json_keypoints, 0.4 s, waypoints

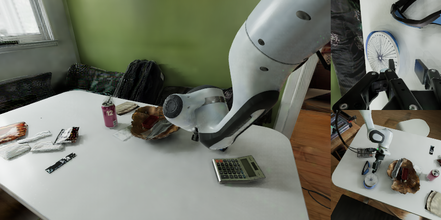R 633 10 42, 19 -76 -62, -20 59 -78, 37. Camera 247 561 453, 69 -58 -44, -65 -76 -2
{"arm": {"points": [609.6, 101.4, 116.3, 638.5, -6.7, 64.3, 627.3, 27.2, 19.3]}}

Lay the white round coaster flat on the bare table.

{"arm": {"points": [623.5, 69.5, 102.4, 654.2, -41.4, 57.6, 645.1, -9.5, 10.0]}}
